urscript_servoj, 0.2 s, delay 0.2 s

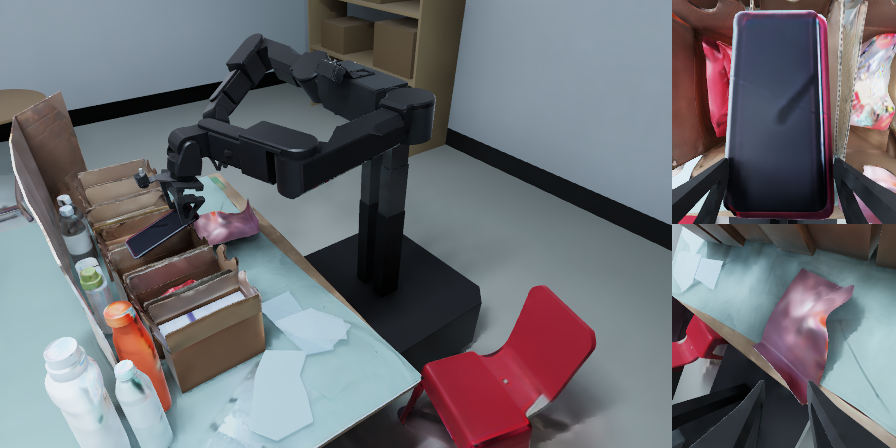R joints -55 89 82 -112 -105 13 38, 417 -323 198, 26 61 -75, 40 -78 -49, 32. L joints 89 -10 -89 79 88 70 -75, 665 17 291, 27 -1 -96, 1 -100 1, 79. Torso joints 173. Base. Camera 906 990 893, -48 -67 -56, -81 59 0
servoj([-0.9635, 1.5490, 1.4364, -1.9573, -1.8333, 0.2246, 0.6710]) # right
rq_move(175) # right
servoj([1.5535, -0.1714, -1.5481, 1.3807, 1.5434, 1.2168, -1.3093]) # left
rq_move(54) # left
set_torso([0.173])
set_base([0.000, 0.000, 0.0000])

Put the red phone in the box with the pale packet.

servoj([1.5281, -0.0840, -1.5728, 1.2524, 1.5774, 1.1866, -1.2455]) # left
rq_move(158) # left
set_base([0.000, 0.000, -0.0026])
